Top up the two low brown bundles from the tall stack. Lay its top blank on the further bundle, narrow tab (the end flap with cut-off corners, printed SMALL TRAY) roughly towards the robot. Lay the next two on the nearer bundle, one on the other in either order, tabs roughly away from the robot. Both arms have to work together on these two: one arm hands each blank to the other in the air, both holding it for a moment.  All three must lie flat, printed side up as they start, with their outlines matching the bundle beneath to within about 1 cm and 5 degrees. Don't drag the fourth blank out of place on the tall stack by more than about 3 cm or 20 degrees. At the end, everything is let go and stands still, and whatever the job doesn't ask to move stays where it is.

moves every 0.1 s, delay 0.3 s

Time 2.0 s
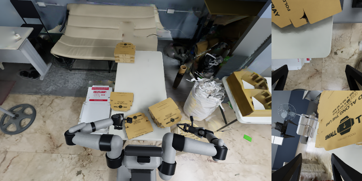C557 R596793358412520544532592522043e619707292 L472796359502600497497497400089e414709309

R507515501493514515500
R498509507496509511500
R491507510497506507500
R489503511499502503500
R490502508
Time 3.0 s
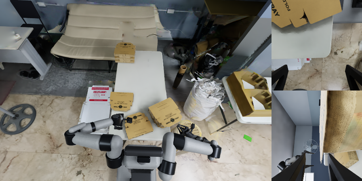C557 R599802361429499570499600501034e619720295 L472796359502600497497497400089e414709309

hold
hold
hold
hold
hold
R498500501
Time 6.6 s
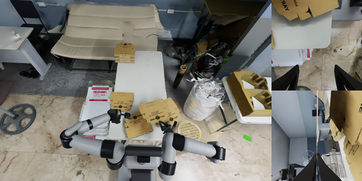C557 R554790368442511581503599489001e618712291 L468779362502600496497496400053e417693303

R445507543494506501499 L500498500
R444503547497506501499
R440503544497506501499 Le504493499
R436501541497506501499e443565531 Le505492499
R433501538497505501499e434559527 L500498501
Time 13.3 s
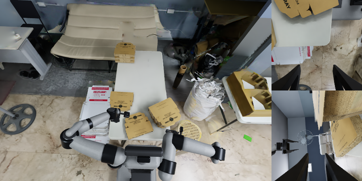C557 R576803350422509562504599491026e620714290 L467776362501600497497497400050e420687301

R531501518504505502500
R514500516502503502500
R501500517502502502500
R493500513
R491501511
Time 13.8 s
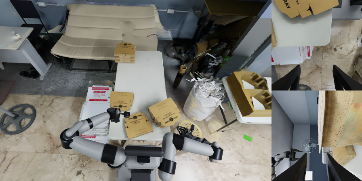C557 R599803359428501569501600500030e621720292 L467776362501600497497497400050e420687301

R495501506
R498499505
R499499503
R500499503
R500499503
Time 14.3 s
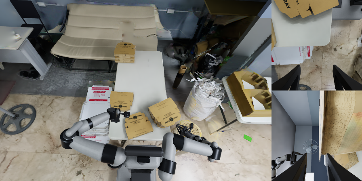C557 R597803362429499570499600501030e621722293 L467776362501600497497497400050e420687301

R500500502
hold
hold
hold
hold
R498500502
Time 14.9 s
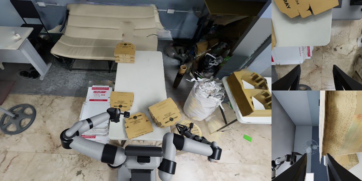C557 R597803363429499570499600501030e621722293 L467776362501600497497497400050e420687301

R496500504
R492499508
R489500510
R488500510
R490500508
R494500506
R497500504
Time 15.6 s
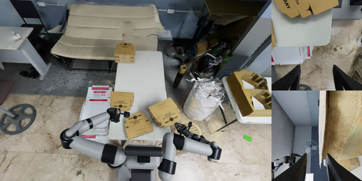C557 R594803366429500571499600500030e620723294 L467776362501600497497497400050e420687301

R499500503
hold
R500500501500500500470
R500500501500500500470
R500500501500500500483
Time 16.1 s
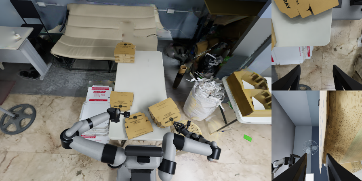C557 R592803368429499570499600500030e620724294 L467776362501600497497497400050e420687301

hold
hold
hold
hold
hold
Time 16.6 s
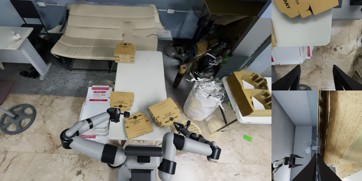C557 R592803368429499570499600500001e620723294 L467776362501600497497497400050e420686301

R500493500
R499486499
R491480493503493497499 Le504495500
R485480486506488494499 Le504495501
R473483479511480491499 L501498502
R463487473514474490499 L501498502
R459491473515471490499 L503497500498499498500
R458491476516470490499 L505495500495497496500
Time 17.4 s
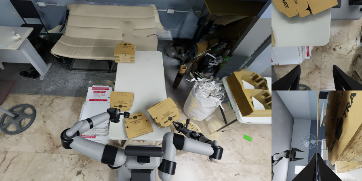C557 R586797366421500561505600506001e620718293 L467776362501600496497496400050e421686301

R458490482517469489499 L511492502490494491500
R456490486517469489499 L517493501486492488500
R455492491516470490499 L524494500481490484491
R456494492515470489499 L529495498477489481491
R456494494516469489499 L532493501476488480491
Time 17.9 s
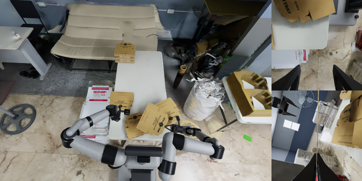C557 R566793354401509515514592537001e620715294 L470772364510599490502490401050e421686303

R456493496516469489499 L534494501477488480500
R459493499515472490499 L533496499479489482494
R462494499514474491499 L529499497481490485500
R469495499511479493499 L525504494486493489500
R473495498508482495499 L524509491490495492500
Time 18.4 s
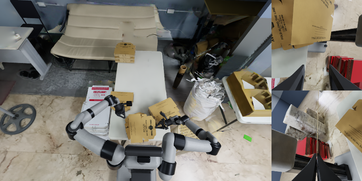C557 R545790351410531469504576565001e619720301 L485767365544581462511453412037e422691314

R482497497505488497499 L516510491494497496500
R487499495502492498499 L509510494497499499500
R495501495500496499499 L503506496
R499500496 L502504496
R501500496 L501503497
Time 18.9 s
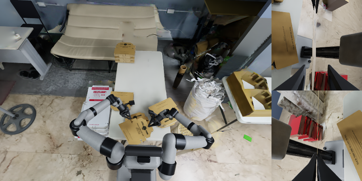C557 R532789352426547452491564576001e615726310 L495768363559566454510437423034e423697320

R501500496 L501503497
R501500496 L501503497
R500500496 L501502498
R500500497 L500502498
L500501499
L500501499
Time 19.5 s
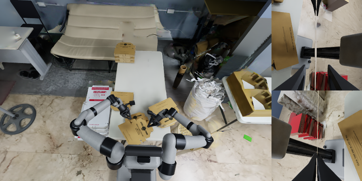C557 R531789351428548450490564576001e614726311 L496769363559566454510437423034e424698320

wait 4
L501502499500500500494
L503505498500500500494
L507509495500500500489
L511511492500501500492
L512510491500501500491
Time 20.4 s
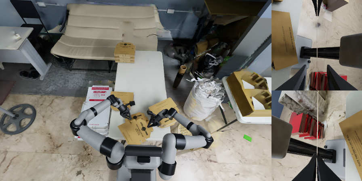C557 R531789351428548450489564576001e614726311 L496770362559566454511437423030e424698320

L510509493
L506506496
L504504497
L502501498
L502500498
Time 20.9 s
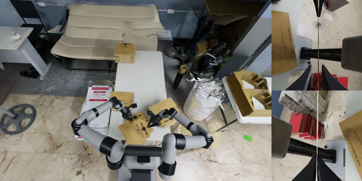C557 R531789351428548450489564576001e614726311 L500775360559566454511437423016e424701322

L500498499500501499484
L499497500500501499484
L499498501
hold
hold
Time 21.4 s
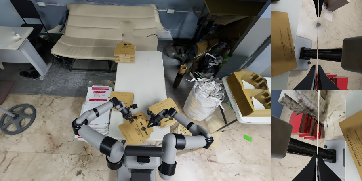C557 R531789351428548450489564576001e614726311 L501775359559566453511437423003e424701322

hold
R500500500500500500521
R500500500500500500521
R500500500500500500517
hold
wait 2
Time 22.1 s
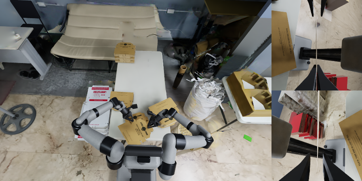C557 R531789351428548450489564576020e614726311 L500775358559566453510436424002e424701322

hold
R505497504
R509494507
R523494511497507502500 L495500499499497500499
R536496514494514504500 L489500499498494499499
R549505510489523506500 L477509492495485497499
R552513503485528509500 L470520484492478494499
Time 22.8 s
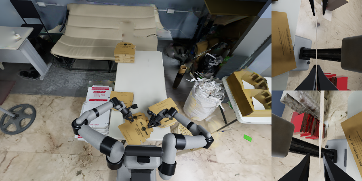C557 R533787351427546449488565575021e615725310 L500775359559566453510436423002e423701321

R553519499483530509505 L465532478488471493499
R552521499483531509505 L466534479487468493499
R549519499484531510500 L478529490488467492499
R550519500484530510500 L487526500487466492499
R550518501483530510500 L498522512487466491499
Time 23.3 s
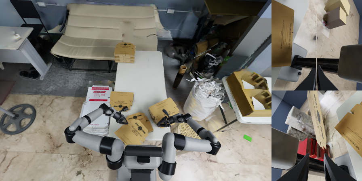C557 R554788355406523477504579561023e619719300 L488782354577556469527427437002e416702310

R549518502483530510500 L502521518487466492499
R549518504484529510505 L508520524486466492499
R549518505484529510505 L511519527486466492499
R544517506485528510500 L511521525488470492499
R540516506485526509500 L512522520489474492499
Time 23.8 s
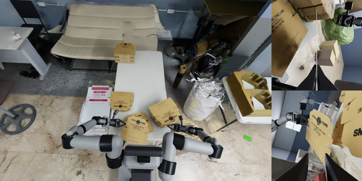C557 R577795357403503525511594532025e620718295 L485792360591540510541412474002e413707304

R530514507488520507500 L509524512491481494499
R523512508490516505500 L505527506492487496499
R509510510493511503500 L501524500495493498499
R498509511495507502500 L497519497497497499499e498517498
R492506510497503501500 L499510497e497511496
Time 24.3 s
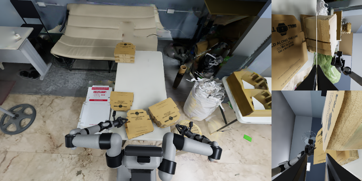C557 R597801361423497564502600507029e621722293 L489801372583534544534406506002e412716306

R491504508 L500506496
R494503504 L502504493
R498502502 L502503494
R499502501 L502503495
R500502501 L501502496
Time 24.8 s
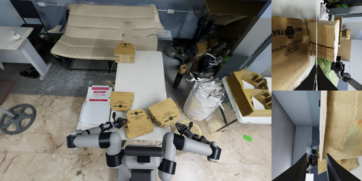C557 R597803366429498571499600501029e620723294 L488806374581533548532406510002e412722307

R500502501 L501501497
hold
hold
hold
hold
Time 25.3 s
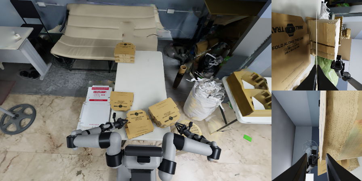C557 R596804366429499571499600501029e620724294 L489806373581533548532406511002e412722307

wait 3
R498500502 L498505499499500501499
R496500504 L497511499499500502499
R492500508 L494520498499500503499
R489499510 L491528498499500504499
R489498511 L492530498498500507499
R491498509 L493530499497500510499
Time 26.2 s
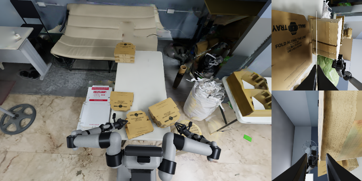C557 R595804367429500571500600500029e620724294 L488809371581536547534407512002e412723307

R495499507 L492531501496500513498
R496499505 L490533500495499514500
R499499502 L491528500497499511500e502516500
R500499501 L492525499498499508495e501516499
R500499501501500500471 L494521496498499505494
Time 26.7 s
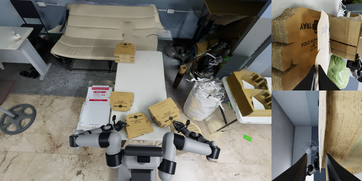C557 R591804370429500571499600499029e620725295 L486822370576548543546413516006e414728309

R500500501501500500471 L492518496498499504494
R500500501501500499484 L491513496498499503514
R500499500 L490510497498499503505
L487506496499499503500
L488499497
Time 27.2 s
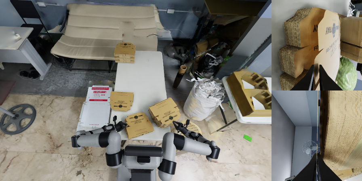C557 R591804371429499571499600500001e620725295 L486828370573553543551416517009e415733309

R500494500 L486497496
R500487500 L487495496
R492477497504492497499 L488492496502502499500
R485472494507486494499 L488490497502503500500
R475472491512478491499 L492486501503506500500
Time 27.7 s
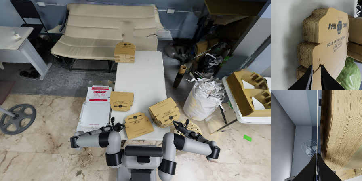C557 R590803371429499570499600501001e620724295 L479831367570557542555419520013e414731308

R469473490515473490499 L496479507504509500500
R465478488516471489499 L501469516507515501500
R463482487516471490499 L503463520508519501500
R459490487516470490499 L506457526510521501505
R455495487516470490499 L506457525510522502505
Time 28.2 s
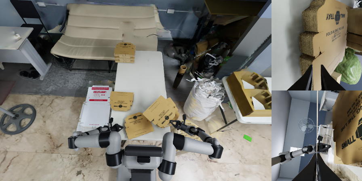C557 R579792367410502543511598518001e620717295 L477827363575557534556418513013e413726307

R450500485516470491499 L510456522509523501506
R450503484516470490499 L511455522509524501500
R452503485516470489499 L511454519510524501505
R453499487516470489499 L512454516510524501500e505489512
R459496490515473490499 L512455509509524501505e505489510
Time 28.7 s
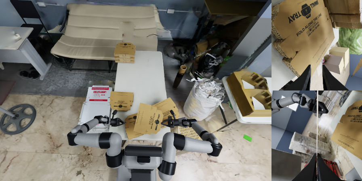C557 R558790359402517493511586550001e619718299 L480810368582556509557420482018e414719311

R463494491514475492499 L514455504509525500500
R471495492511480493499 L514456499508525500500
R474496491508483495499 L513455500508524501500
R483497492505489497499 L514455499509523501505
R488498494503493498499 L514457497509523500505
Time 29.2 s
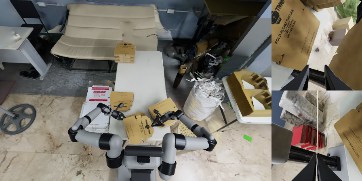C557 R538790353419541458497569573001e616723307 L485791370579559481544425450024e416713316

R495500496500497498499 L512464495507520500505
R498500498 L511469495506517501500
L511477494505514501500
L512482494504512500500
L511489494503508500500
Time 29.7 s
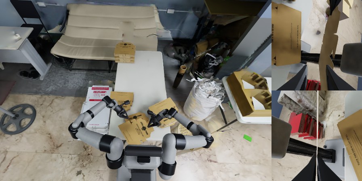C557 R532789351428548450490564576001e614725311 L490775366566563460522432430029e419706319

L510493495503506500500
L509496497502504500500
L507499498
L505498499
L503498501
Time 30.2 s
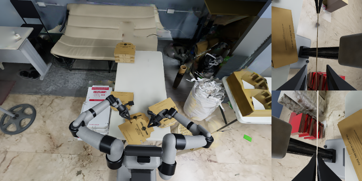C557 R532789351428548450490564576001e614725311 L494770362560565453512435425030e421704320

L502497502
L502497502
L502497502
L502497502
L501497502
L500497502
L501498501
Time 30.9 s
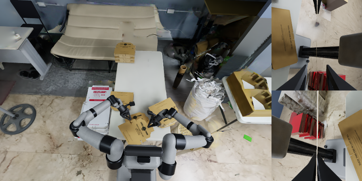C557 R532789351428548450490565576001e614725311 L495770361559565452511435425030e421704320

hold
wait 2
L502501499
L503503498
L506508495500500499490
L509511492500501499490
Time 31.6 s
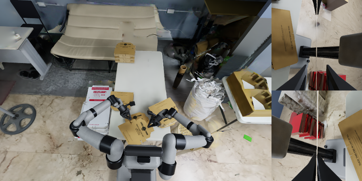C557 R532789351428548450490565576001e614725311 L496770362559566453511436424030e421704321

L510511491499501499489
L510512490
L507509492
L505507493
L503505495
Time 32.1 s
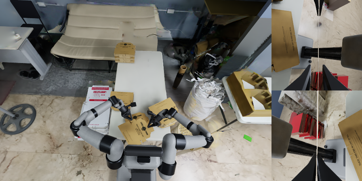C557 R532789351428548450490565576001e614725311 L498772361558567454511438423017e421705321

L502504496
L501502496498500499485
L500501496499500499485
L500502497
L500502497
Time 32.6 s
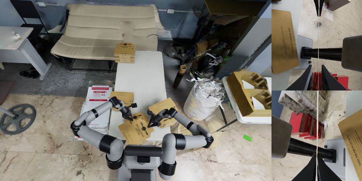C557 R532789350428548450490565576001e614725311 L499774360558567454511438423010e421706322

L500502498
L500502498
L500502498
L500502498
L500502498
L500502498
hold
